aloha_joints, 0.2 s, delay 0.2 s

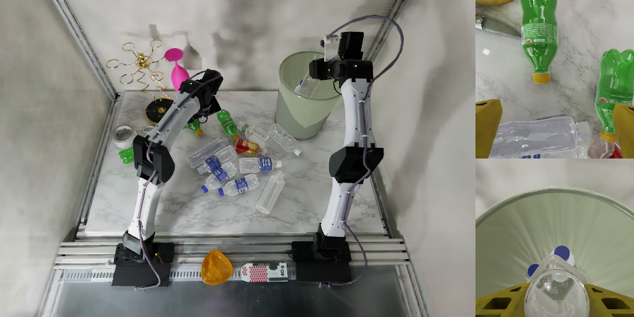R joints -2 121 140 -58 -11 -10, 562 -304 334, 77 15 -62, 19 -98 0, 34. L joints -26 133 135 -72 -20 -52, 495 124 168, 44 16 -88, 47 -88 7, 83. Camera -166 -6 965, 50 -1 -87, -1 -100 1
[-0.451, 2.324, 2.356, -1.254, -0.357, -0.906, 0.90, -0.031, 2.118, 2.446, -1.006, -0.192, -0.172, 0.37]

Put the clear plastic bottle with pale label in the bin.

[-0.469, 2.440, 2.365, -1.181, -0.573, -0.871, 0.91, -0.042, 2.287, 2.573, -1.144, -0.239, -0.217, 0.25]
